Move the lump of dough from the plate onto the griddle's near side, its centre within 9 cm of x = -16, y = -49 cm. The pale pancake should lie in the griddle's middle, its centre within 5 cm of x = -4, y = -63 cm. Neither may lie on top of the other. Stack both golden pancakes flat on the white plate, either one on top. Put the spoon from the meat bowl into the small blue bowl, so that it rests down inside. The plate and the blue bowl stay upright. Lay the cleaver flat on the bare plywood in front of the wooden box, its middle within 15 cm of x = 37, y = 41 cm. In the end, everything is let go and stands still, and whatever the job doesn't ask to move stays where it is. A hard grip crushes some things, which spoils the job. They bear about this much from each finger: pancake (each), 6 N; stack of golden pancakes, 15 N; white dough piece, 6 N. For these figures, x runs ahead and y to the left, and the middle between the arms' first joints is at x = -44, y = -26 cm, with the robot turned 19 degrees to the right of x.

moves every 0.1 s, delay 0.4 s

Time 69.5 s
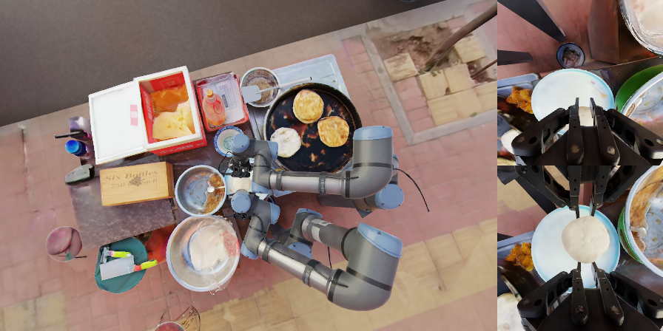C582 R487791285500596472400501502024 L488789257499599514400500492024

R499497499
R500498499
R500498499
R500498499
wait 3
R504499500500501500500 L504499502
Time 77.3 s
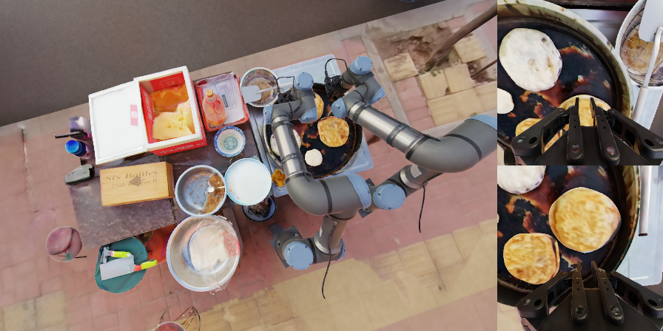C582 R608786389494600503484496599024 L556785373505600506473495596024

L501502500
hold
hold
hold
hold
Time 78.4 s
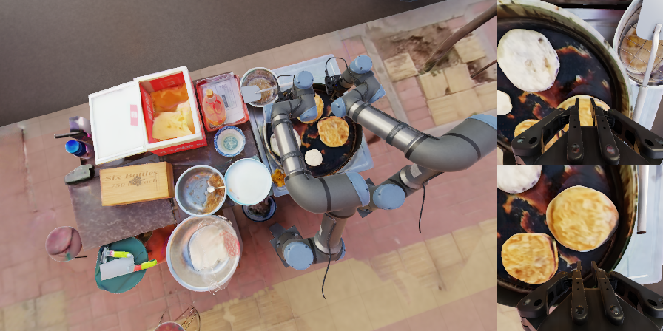C582 R608787389494600504484495599024 L556787374504600505474496596024

R501528499 L501527500
R500523500 L501521500
R498514499 L500513499
R496511499 L500509499
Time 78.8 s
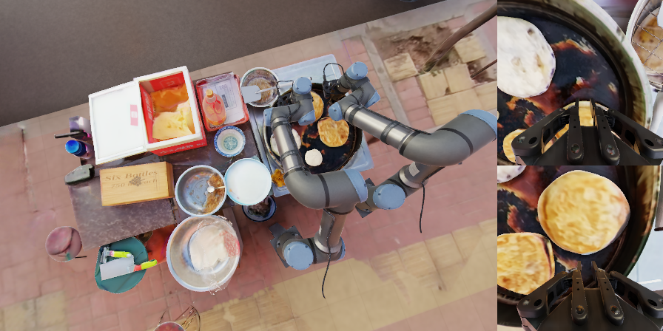C582 R609798389494600504487496599024 L557798374504600506473496596024

R494505498 L500504499
R494503498 L500502500
R495501498
R496501499
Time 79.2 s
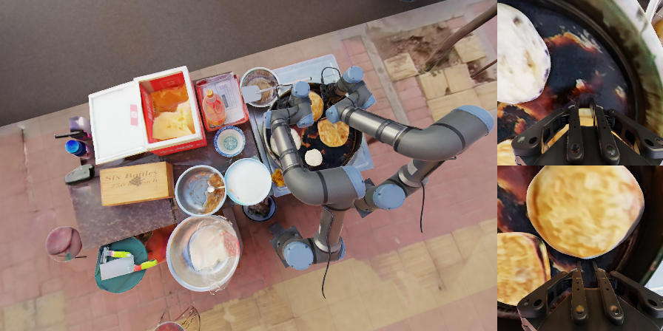C582 R609805389494600503487496599024 L557805374504600506473496596024

R498501500
hold
hold
hold
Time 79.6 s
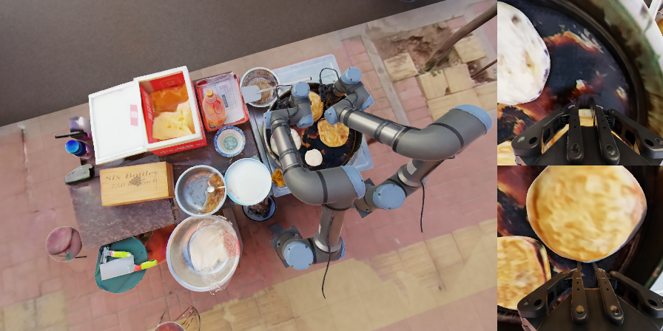C582 R607806388495600503487496599024 L557806374504600506473496596024

hold
R501501500 L502501500
R502501501 L504501501
R503501501 L506501501
R505501501 L507500501
R503500501 L505500500
L503500500
hold
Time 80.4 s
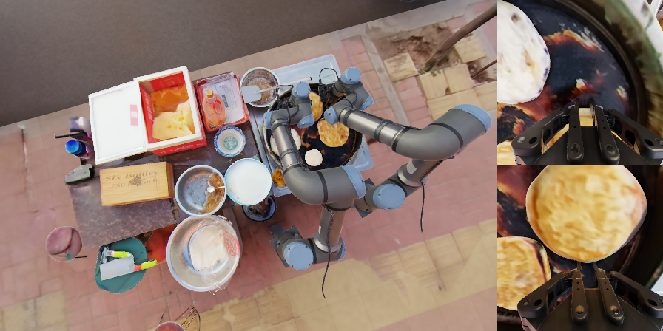C582 R607806388495600503487496599024 L558806374504600506473496596024

hold
R499500499 L502500501
R497500499 L503500501
R498500499 L502500501
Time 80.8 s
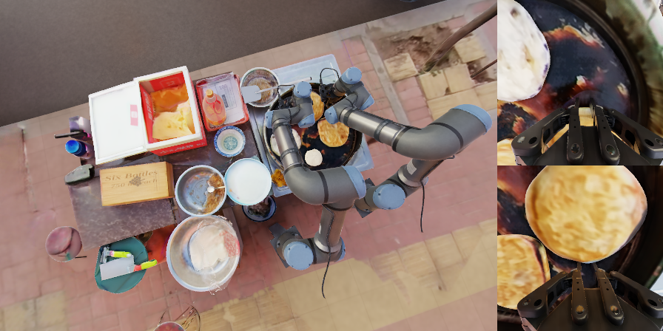C582 R608806389495600503487496599024 L559806374504600506473496596024

R498500499
R499496499 L501497500
R499493499 L501494500
R499485499 L501486500
R498479501 L500478501
R498471501 L500469501
R498468501 L500465501
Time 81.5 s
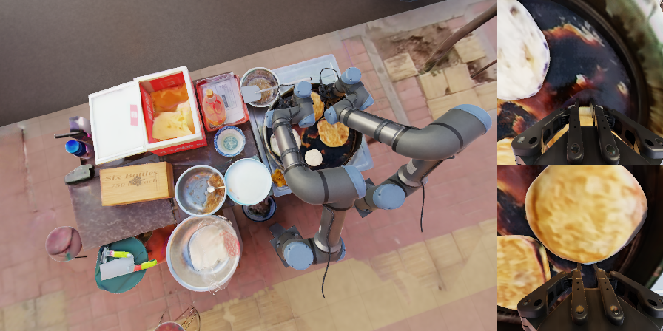C582 R608806388495600503487496599024 L560806374504600505473496596024

R498468500 L500466501
R498472500 L500470502
R498480500 L500478501
R498485500 L500483501
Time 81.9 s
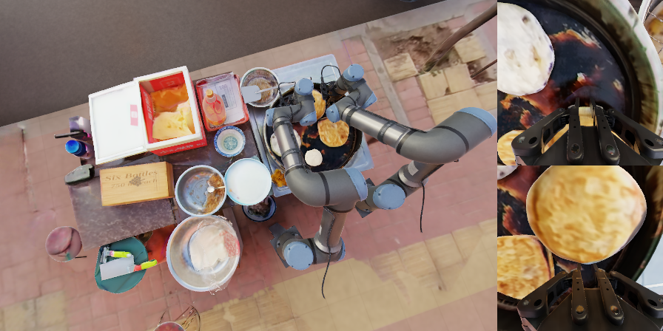C582 R608799388495600503487496599024 L560799374504600505473496596024

R498492500 L500490501
R499495500 L500494501
R498498500 L500496501
R499498500 L500497500
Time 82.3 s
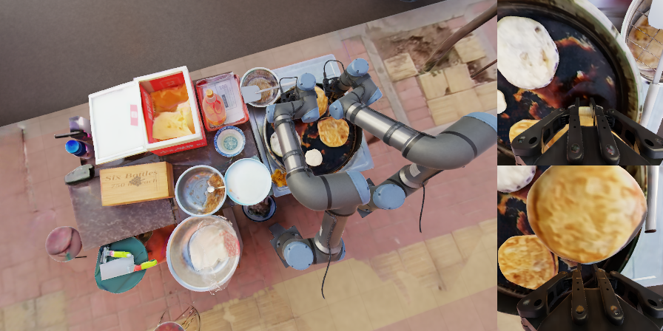C582 R608790388495600503487496599024 L560790374504600505473496596024

R499498500 L500497501
R499498500 L500497501
L500497501
L500498500
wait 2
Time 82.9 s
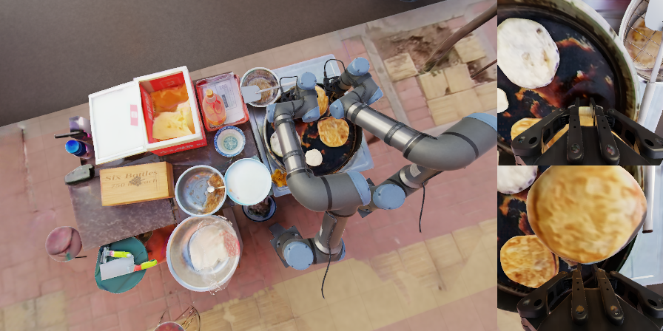C582 R608789388495600503487496599024 L560789374504600505473496596024

hold
hold
R495500497500499501500 L497500494500499499500
R491500494500497500500 L493500489500497499500
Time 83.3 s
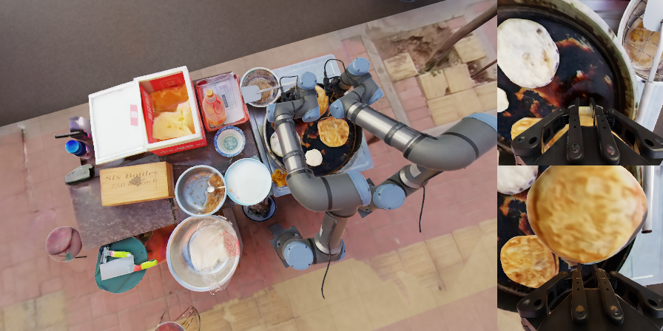C582 R607789388495600503487496599024 L560788374504600506473496596024

R482500486500494500500 L485500477500494499500
R476501481500492499500 L480500469500492500500
R466501472500489500500 L473500454499489500500
R460501468500487500500 L468500447499487500500
R453500462499484500500 L464500440499484500500
R451500461499484499500 L462500439500484500500
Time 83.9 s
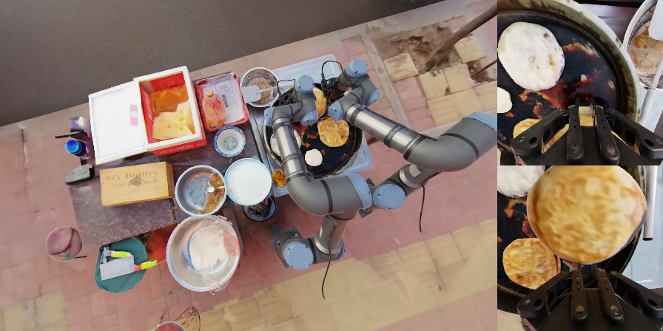C582 R603788386494600503483496598024 L557788369505600506468496595024

R449501460499484499500 L462499438500484500500
R449501460500484499500 L463499438500484499500
R449501459499484500500 L464499439500484499500
R449501459499484500500 L464500439500484499500
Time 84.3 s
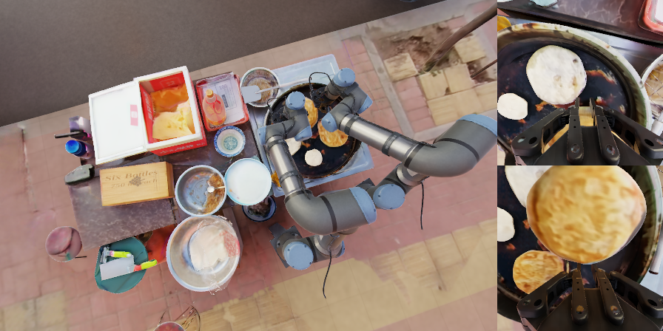C582 R589788374494600502467496594024 L545788350504600505453497588024

R448501458499484500500 L465500439499484500500
R447501459500484499500 L465500439499484500500
R446502458500484499500 L466500440499484500500
R446502458499484499500 L466500441500484500500
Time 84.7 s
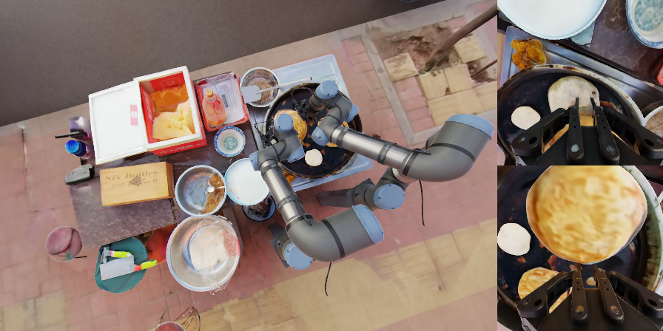C582 R570788359494600500448497586024 L533788327503600506436498577024

R446502457499484499500 L467500441500484500500
R445502456499484499500 L466500442500484500500
R445503456500484499500 L467500442500484499500
R444503456500484499500 L467500443499484499500
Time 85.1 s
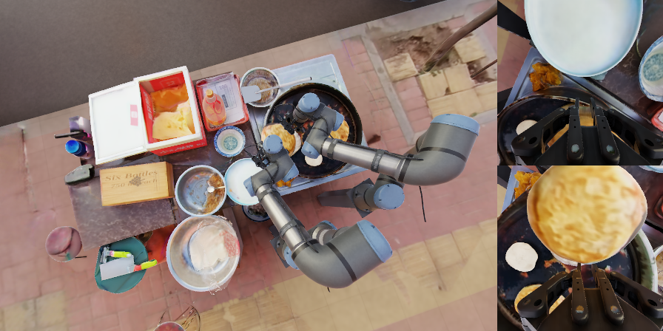C582 R551788344495600499432498574024 L521788305503600506422498563024

R444503455499484499500 L469500443499484499500
R444502454499484499500 L468500444499484500500
R448505455499485499500 L470503447500485500500
R451508458500486499500 L472505451500486500500
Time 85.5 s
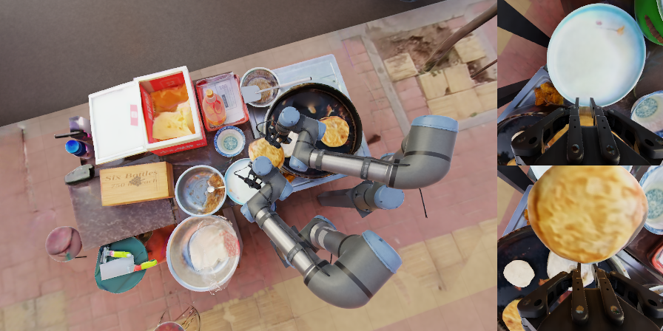C582 R531788328496600497419498559024 L509788284502600506411499546024

R460515465500489499500 L477512460500489499500
R466519471500491499500 L480516467499491499500
R479525480500495499500 L486523478499495499500
R485528486500497500500 L490527484499497500500
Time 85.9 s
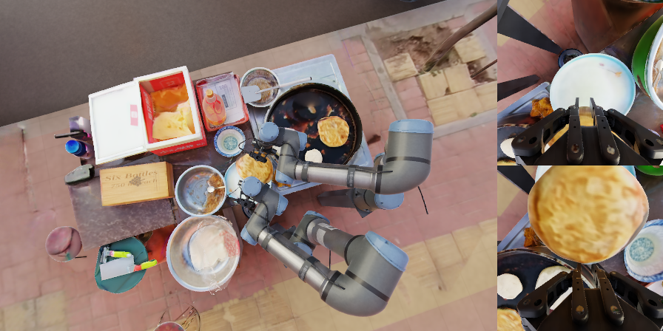C582 R512788311497600496409499542024 L498788264501600506404499528024

R493530492 L495528491
R496530494 L496527494
R499524497 L498521497
R500519498 L499517498
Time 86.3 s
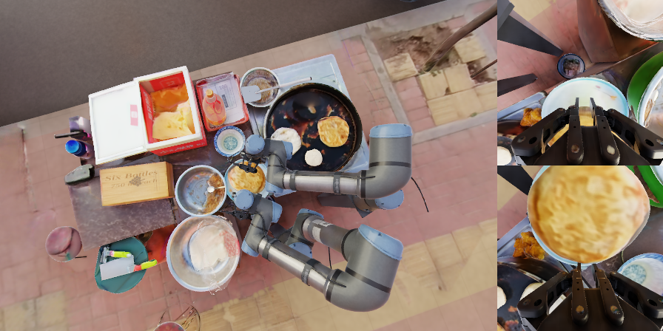C582 R501794301498600495405500533024 L492794253501600505402500518024

R501512499 L500510499
R502510499 L500508499
R502505501 L500503497
R502502503 L500500495
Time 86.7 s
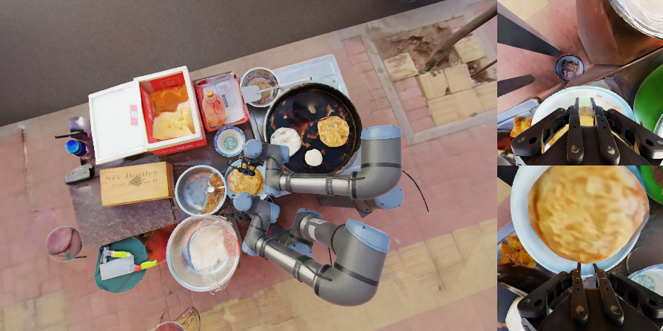C582 R499803300498600495405499532024 L490803251501600505402500518024

R502498506 L499496493
R502496508 L499495492
R502497506 L499497495
R502499504 L500499497
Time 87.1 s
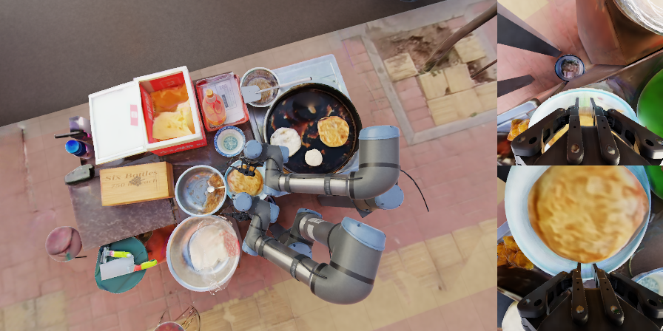C582 R499805299498600495405499532024 L490805250501600505402500518024

R501500502
R501501502
R501501502
R501501502
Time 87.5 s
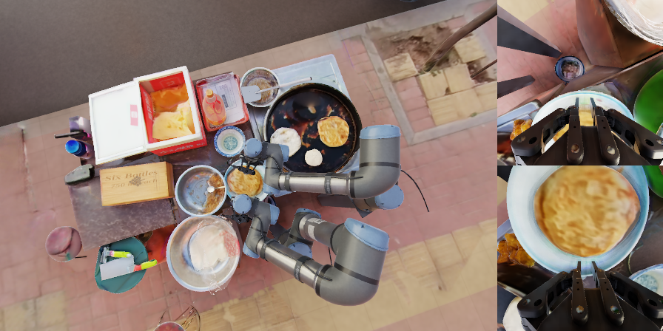C582 R499804301498600495405500532024 L490803249501600505402500518024

R501501502
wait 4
R501495500 L500495500
R501490500 L500490500
R500476500 L499476500
R498466500 L499467501
R506459502500502500500 L502460505501503501500
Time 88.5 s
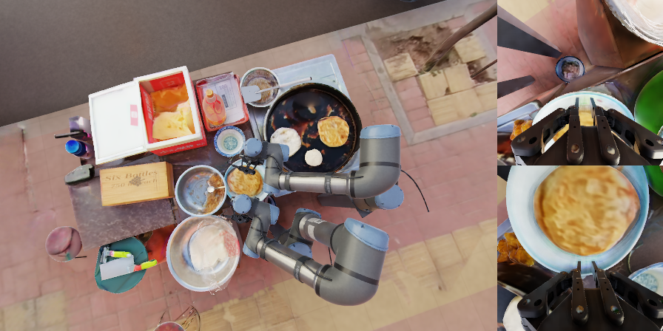C582 R499804301498600495405500532024 L490803248501600505402500518024

R515460505500505500500 L505461509501505501500
R534468510500510501500 L513469518501511501500
R547478514500514501500 L518478524500515500500
R564491518500519501500 L526490534500522500500
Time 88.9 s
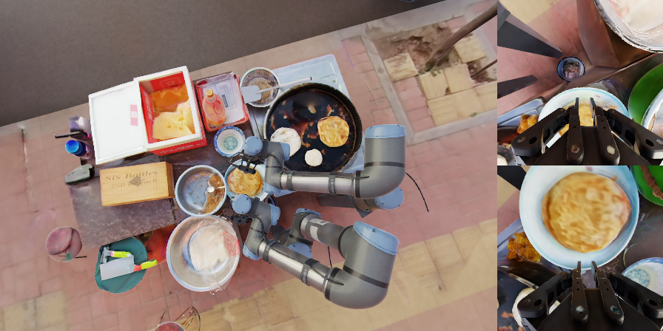C582 R500796301499600495405500532024 L490795248501600505402501518024

R571496520500522501500 L529495539500525501500
R578500520501524501500 L534500544501527501500
R578499519501524501500 L535500546501527501500
R578500517500525500500 L537500550501527501500
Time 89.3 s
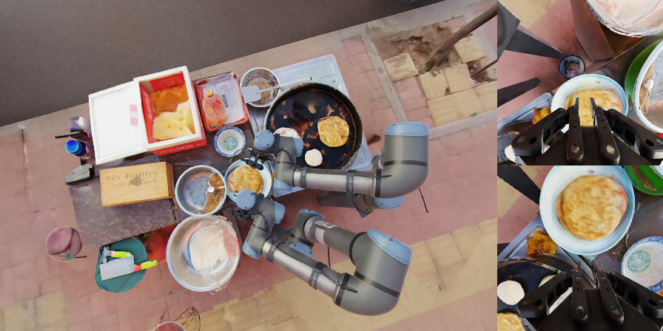C582 R512786305498600496410500544024 L495785255502600505405500532024

R578500516500525501500 L539500553500528501500
R578500514500526501500 L543500556500529501500
R578500513501526501500 L545500558500530501500
R577501512500527501500 L548500560501530501500
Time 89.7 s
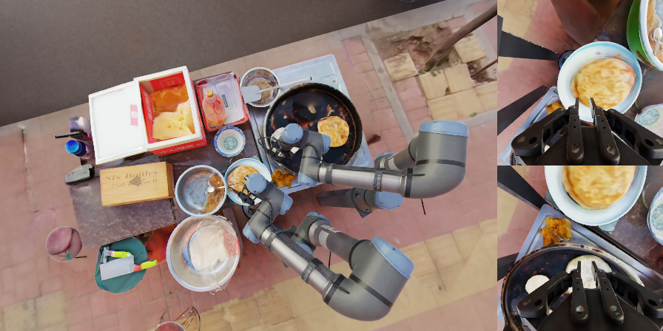C582 R540786313496600497427499568024 L507785270503600505420499561024

R575501511501526501500 L550500561501530501500
R571501509501526501500 L552501562501529500500
R567501508501525501500 L553501562501528500500
R563501507500525501500 L554501561500527500500
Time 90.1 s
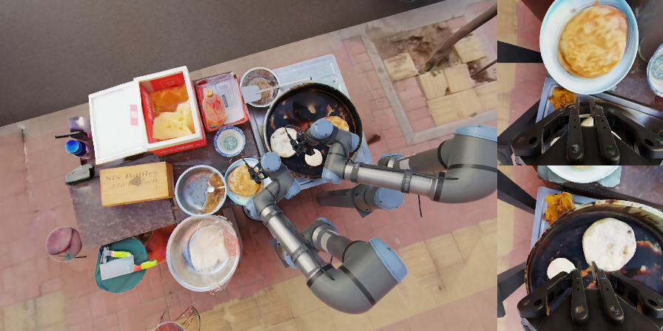C582 R568787319495600499453498588024 L522785290503600504447498585024

R561501507500525501500 L556500559500527501500
R556501506500524500500 L557500558500527501500
R554501506500524500500 L558501557501527501500
R550501506500523500500 L559501556501526500500
